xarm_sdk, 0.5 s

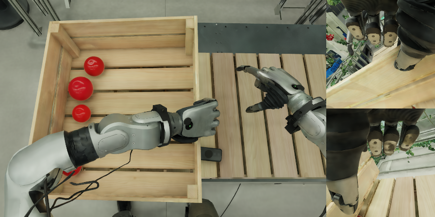R 311 -262 455, 11 42 -90, -98 -10 -17, 79, tips -16 -59 136, -17 -161 132, 3 -89 86, 15 -88 85, 32 -94 83. L 269 -141 441, 38 -17 -91, -16 -98 12, 7, tips 2 89 130, 0 111 132, 9 87 86, 22 90 85, 38 96 78. Camera 138 -24 986, 29 -7 -95, -15 -99 3
right.set_servo_cartesian([311.0, -261.7, 455.3, -169.5, 23.8, -79.6])
right.set_gripper_position(725)
right.move_thumb(-16.4, -59.1, 136.1)
right.move_index(-17.2, -161.5, 131.7)
right.move_middle(2.9, -88.6, 86.1)
right.move_ring(15.4, -87.5, 85.2)
right.move_little(32.4, -93.9, 83.1)
left.set_servo_cartesian([269.2, -140.8, 441.1, 172.7, -23.8, -6.3])
left.set_gripper_position(68)
left.move_thumb(2.1, 89.3, 129.6)
left.move_index(0.5, 111.1, 132.0)
left.move_middle(8.6, 87.4, 86.1)
left.move_ring(22.2, 90.2, 84.7)
left.move_little(37.5, 95.9, 78.1)

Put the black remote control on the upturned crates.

right.set_servo_cartesian([284.1, -249.6, 450.9, -169.1, 26.4, -76.0])
right.set_gripper_position(657)
right.move_thumb(-15.8, -60.7, 136.3)
right.move_index(-16.5, -159.3, 133.0)
left.set_servo_cartesian([276.1, -132.2, 473.6, 167.1, -24.2, -3.4])
left.set_gripper_position(0)
left.move_index(0.4, 111.7, 132.3)
